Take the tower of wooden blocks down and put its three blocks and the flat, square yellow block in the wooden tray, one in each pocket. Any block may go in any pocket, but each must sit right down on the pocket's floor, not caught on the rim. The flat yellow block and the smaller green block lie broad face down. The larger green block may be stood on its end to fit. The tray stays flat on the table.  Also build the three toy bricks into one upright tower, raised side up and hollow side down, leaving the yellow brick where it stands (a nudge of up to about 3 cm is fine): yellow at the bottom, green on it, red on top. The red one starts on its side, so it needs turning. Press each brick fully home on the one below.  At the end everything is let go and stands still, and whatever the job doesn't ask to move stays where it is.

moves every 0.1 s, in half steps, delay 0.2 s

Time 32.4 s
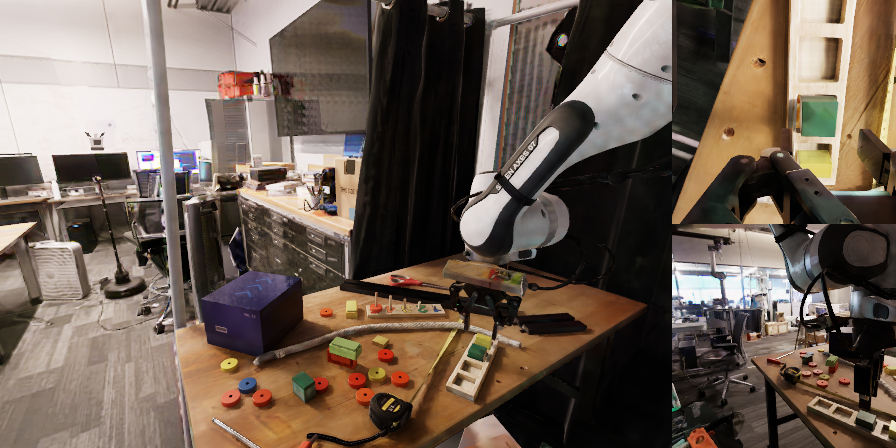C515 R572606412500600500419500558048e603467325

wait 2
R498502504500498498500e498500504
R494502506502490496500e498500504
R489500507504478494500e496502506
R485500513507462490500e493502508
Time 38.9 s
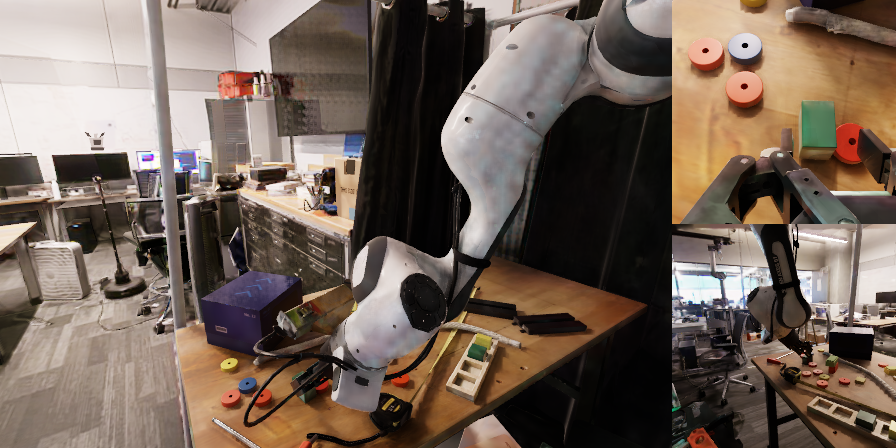C515 R480612386451571550571499571048e577478342

R487520509
R487522509
R487522509
R489520507
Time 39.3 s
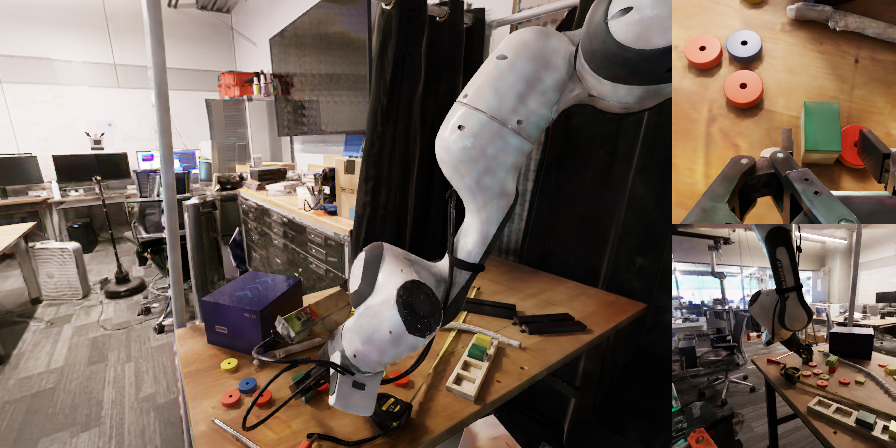C515 R479614387451571550571499571048e576480345

R492514505
R494510504
R494506504
R494506504
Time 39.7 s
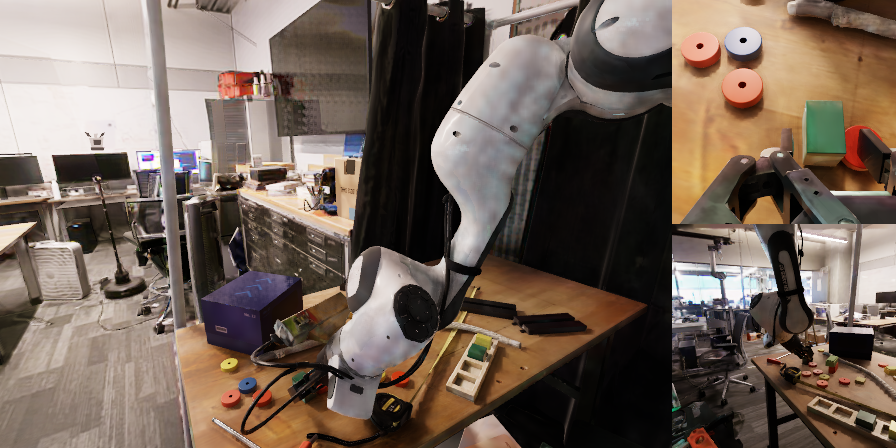C515 R479616388451572550571499571048e575481346

R494506504
R496506502
R496506502
R498502500
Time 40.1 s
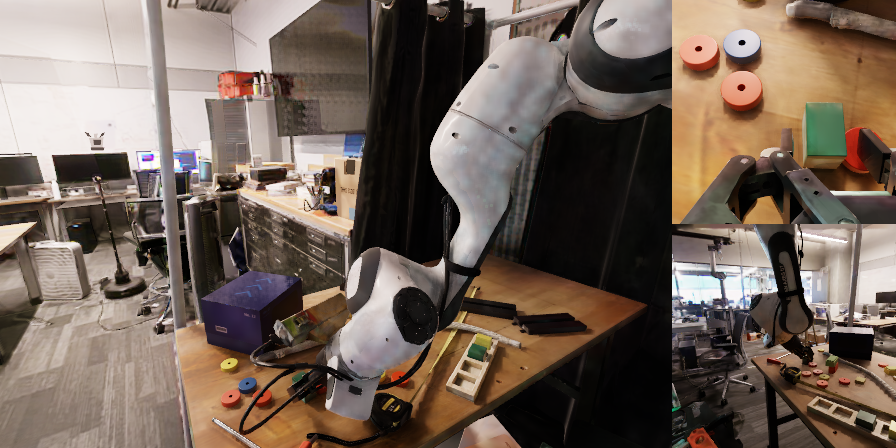C515 R478617388451571551572500570048e575481346

hold
hold
hold
R500498500500498500460
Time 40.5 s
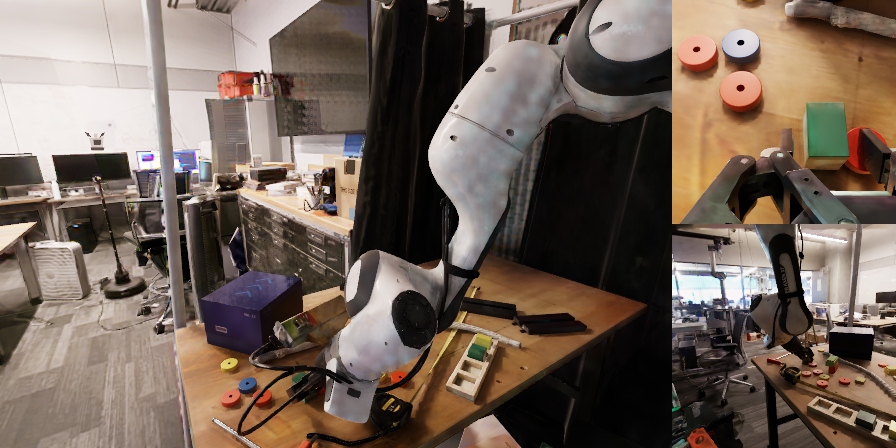C515 R478617388451571551572500569048e574482347

R500498498500498500460
R500498498500498500460
R500498498498500500464
R500498498498500500472
